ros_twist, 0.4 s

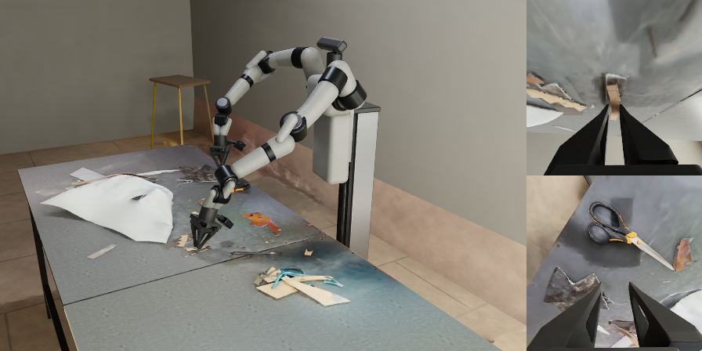R 366 -281 112, 0 -1 -100, 56 83 -1, 41. L 594 252 24, 37 12 -92, -36 93 -3, 16. Camera 907 1765 829, -32 -88 -34, -94 34 0

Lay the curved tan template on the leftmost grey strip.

right_twist: {linear: {x: 0.000, y: 0.000, z: 0.000}, angular: {x: 0.00, y: 0.00, z: 0.00}}
right_gripper: {position: 0.041}
left_twist: {linear: {x: -0.001, y: 0.002, z: -0.001}, angular: {x: 0.00, y: 0.01, z: -0.02}}
left_gripper: {position: 0.028}
